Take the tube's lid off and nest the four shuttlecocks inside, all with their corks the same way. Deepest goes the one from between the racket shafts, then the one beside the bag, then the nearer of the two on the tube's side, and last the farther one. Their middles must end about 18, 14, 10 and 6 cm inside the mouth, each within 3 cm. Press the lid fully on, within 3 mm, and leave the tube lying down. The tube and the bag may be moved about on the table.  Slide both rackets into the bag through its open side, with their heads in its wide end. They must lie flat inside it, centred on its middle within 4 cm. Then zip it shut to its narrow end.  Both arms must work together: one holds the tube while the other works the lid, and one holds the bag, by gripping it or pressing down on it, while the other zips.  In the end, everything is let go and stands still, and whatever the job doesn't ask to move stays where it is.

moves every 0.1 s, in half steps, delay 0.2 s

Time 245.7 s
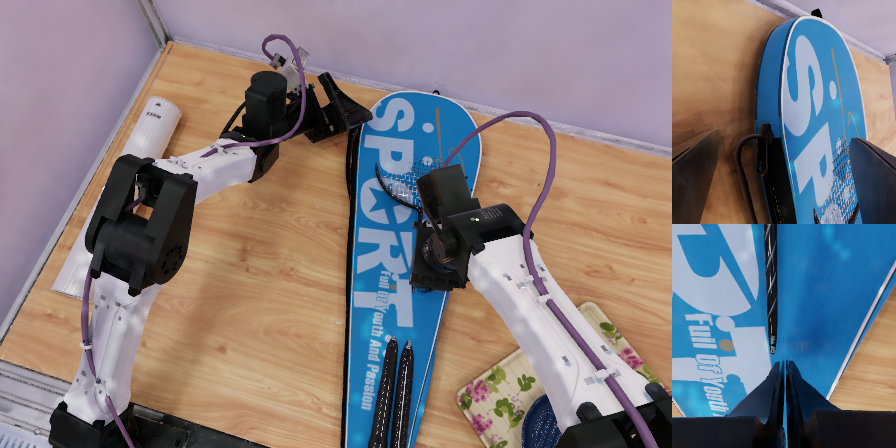C568 R534679294497599514599504487000 L508675374579525556549419467086

R534530489494508483500 L505496497
R534530489494508483500 L503496497
R534530489494508483500 L501496498
R532528489494508485500 L500496500
R528526489495506487500 L502496499
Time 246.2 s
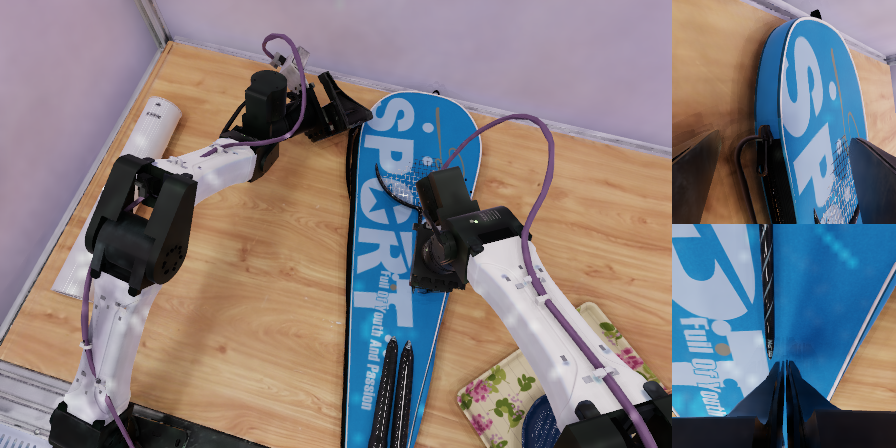C568 R534679294499599514599503486000 L508675374579525556549420467086

R526526489495504487500 L501496498
R526524489493504487500 L501496498
R526524489493502487500 L500496500
R526524489493502487500 L500496500
R526524489493502487500 L500496500
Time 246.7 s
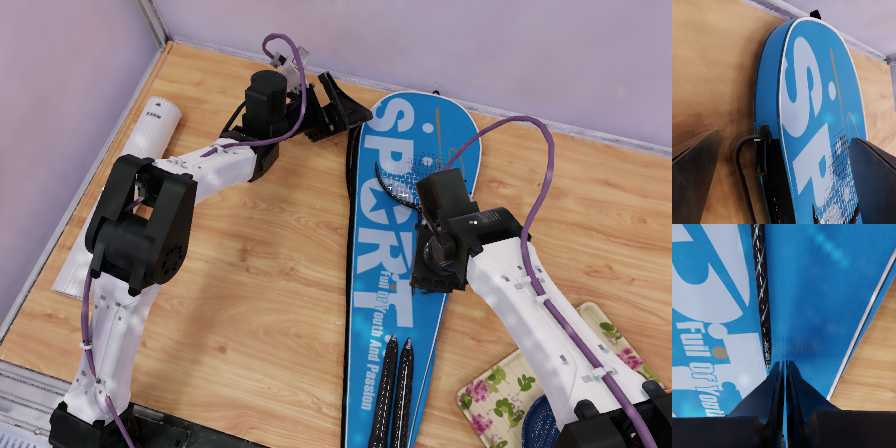C568 R534679294499599514599503484000 L508675374579525556549420467086

R526522489493502487500 L502496499
R526524489493502487500 L501496498
R526524489493502487500 L501496498
R526524489493502487500
R526524489493502487500 L500496500
R526524489493502487500 L500496500
R526522489493502487500 L517492508
R526524489493502487500 L531490515
R526524489493502487500 L542490518502502499500
R526524489493502487500 L549512512
R526522489493502487500 L545548499489500505500
R526524489493502487500 L540570494485498506500
R526524489493502487500 L526568487485498506500
